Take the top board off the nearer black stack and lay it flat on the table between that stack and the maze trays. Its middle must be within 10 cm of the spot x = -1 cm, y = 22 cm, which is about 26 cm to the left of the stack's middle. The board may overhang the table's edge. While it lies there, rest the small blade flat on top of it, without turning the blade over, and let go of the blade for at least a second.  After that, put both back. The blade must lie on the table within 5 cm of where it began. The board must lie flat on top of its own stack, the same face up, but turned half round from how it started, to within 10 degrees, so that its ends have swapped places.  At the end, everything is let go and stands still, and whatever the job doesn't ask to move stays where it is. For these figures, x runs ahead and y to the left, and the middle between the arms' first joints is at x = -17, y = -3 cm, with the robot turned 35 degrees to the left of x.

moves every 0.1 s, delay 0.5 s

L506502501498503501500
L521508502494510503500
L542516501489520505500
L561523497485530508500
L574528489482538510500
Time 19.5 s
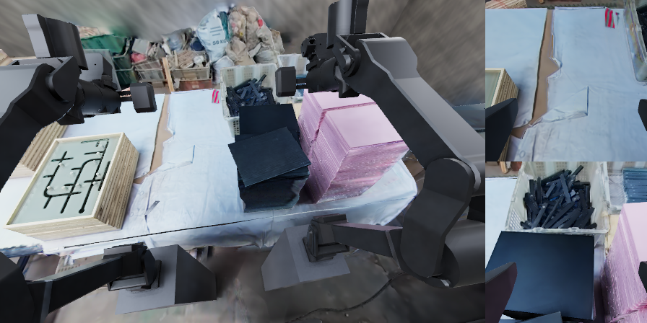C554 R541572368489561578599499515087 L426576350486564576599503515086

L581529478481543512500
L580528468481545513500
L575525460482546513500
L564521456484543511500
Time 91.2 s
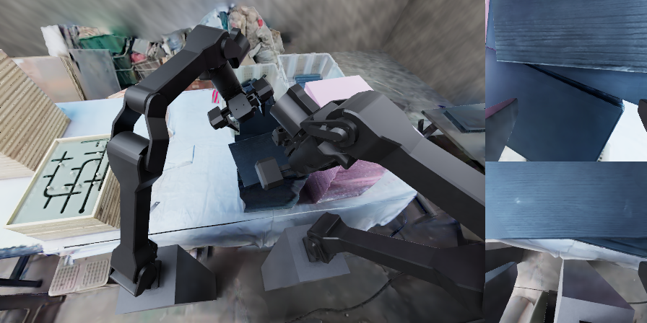C554 R529600315490594533594498535086 L507598356544590506415544471085

R502486499 L493486499503500499500
R502488499 L494489499502500499500
R501494499 L497494499
hold
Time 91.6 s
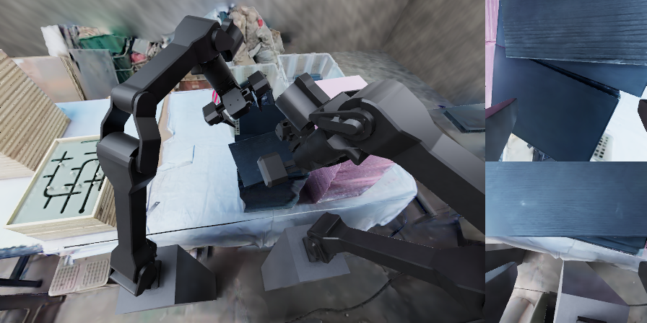C554 R530594314488593534593499536086 L504592356547588510416548474085

hold
hold
hold
hold
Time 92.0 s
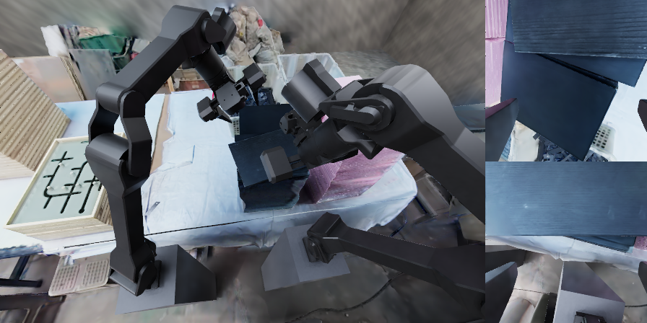C554 R531590314488593535593499536086 L501588355548587512417549475085

hold
hold
hold
hold
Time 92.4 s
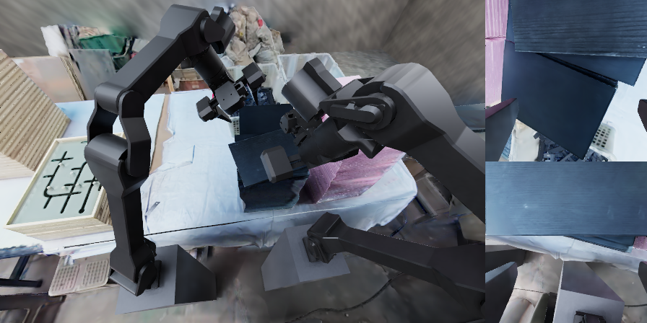C554 R531590314488593535593499536086 L501588355548587512417549475085

hold
hold
hold
hold
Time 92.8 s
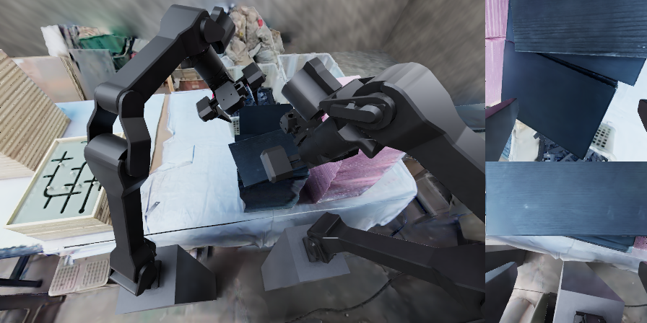C554 R531590314488593535593499536086 L501588355548587512417549475085

done
